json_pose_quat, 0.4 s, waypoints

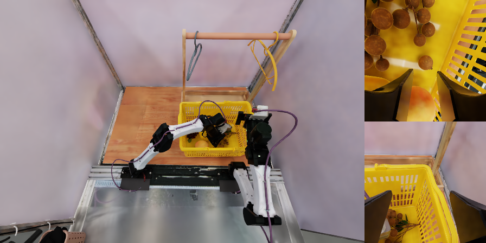R 244 -342 329, 98 -19 -5, -18 -97 15, 89. L 182 -201 67, -15 -53 -84, -87 -33 37, 38. Camera -175 -4 956, 51 2 -86, 2 -100 -2
{"right": {"position": [0.244, -0.342, 0.329], "rotation": [0.119, 0.726, -0.015, 0.677], "gripper": 0.089}, "left": {"position": [0.182, -0.201, 0.067], "rotation": [0.276, 0.811, -0.509, 0.079], "gripper": 0.038}}

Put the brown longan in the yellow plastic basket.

{"right": {"rotation": [0.119, 0.726, -0.016, 0.677]}, "left": {"position": [0.210, -0.122, 0.201], "rotation": [0.260, 0.814, -0.499, 0.146]}}
